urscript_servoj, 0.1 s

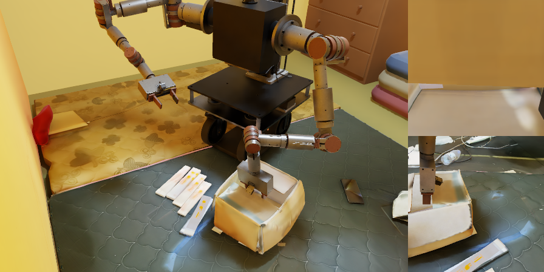R joints -8 53 -12 -101 26 3 56, 441 -51 488, 23 92 -32, 97 -25 0, 72. L joints -101 -66 125 -101 -38 102 -50, 369 389 183, -23 0 -97, 0 -100 0, 72. Camera 1320 938 1210, -62 -55 -56, -66 75 0
servoj([-0.1349, 0.9329, -0.2140, -1.7592, 0.4483, 0.0487, 0.9743]) # right
rq_move(0) # right
servoj([-1.7622, -1.1465, 2.1811, -1.7553, -0.6546, 1.7858, -0.8739]) # left
rq_move(1) # left

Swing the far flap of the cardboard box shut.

servoj([-1.7841, -1.1456, 2.1751, -1.7198, -0.6599, 1.7758, -0.8547]) # left
rq_move(0) # left
